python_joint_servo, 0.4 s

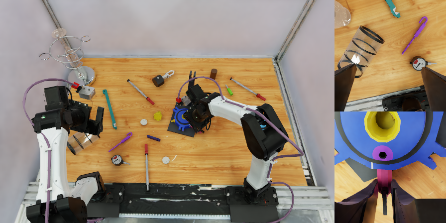R joints 33 106 68 -37 -6 -12, 289 -104 28, 15 22 -96, 72 -69 -5, 19. L joints 14 57 62 -63 16 25, 218 325 205, 55 -15 -82, -26 -97 1, 93. Camera -163 7 962, 50 3 -86, 2 -100 -2
right.servo_j([0.578, 1.847, 1.182, -0.640, -0.097, -0.215])
right.gripper.move(0.019)
left.servo_j([0.251, 0.996, 1.082, -1.105, 0.283, 0.440])
left.gripper.move(0.093)

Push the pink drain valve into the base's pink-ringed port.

right.servo_j([0.557, 1.868, 1.209, -0.660, -0.157, -0.226])
right.gripper.move(0.000)
